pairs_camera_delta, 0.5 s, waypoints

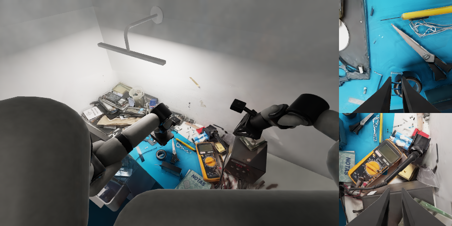R 267 75 598, -39 43 81, 57 -57 59, 16. L -30 145 731, 8 63 77, 72 50 -49, 14. Base. Camera 680, 0 -70 -71

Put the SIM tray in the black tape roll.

R: position x=+0 y=+0 z=+0 rotation rx=+0.1 ry=+0.0 rz=+0.0 grip=+1 | L: position x=-10 y=+28 z=-25 rotation rx=-1.2 ry=+3.1 rz=+4.0 grip=-2 | base forward=+0 left=+0 turn_left=+0.0
